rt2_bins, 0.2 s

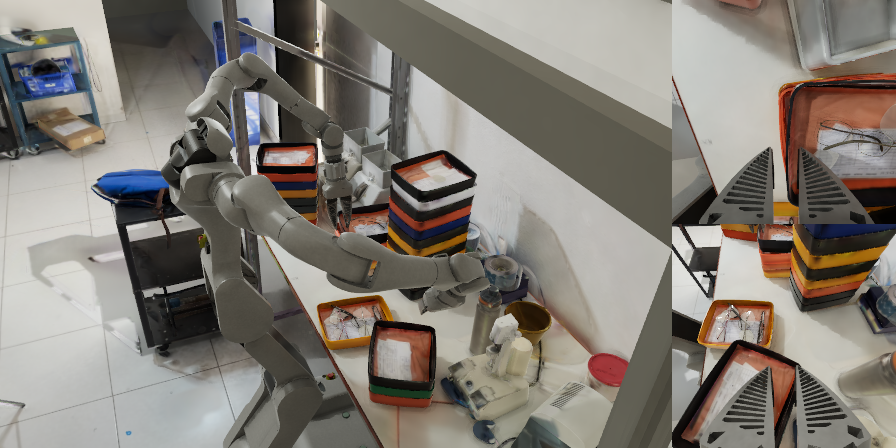R 486 -272 231, 6 56 -83, 99 -11 1, 29. L 460 301 157, 3 -21 -98, 99 -13 6, 32. Camera -240 -1385 1410, 31 77 -56, 93 -37 0

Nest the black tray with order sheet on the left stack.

0 128 128 128 128 128 128 191 128 128 126 128 128 128 183
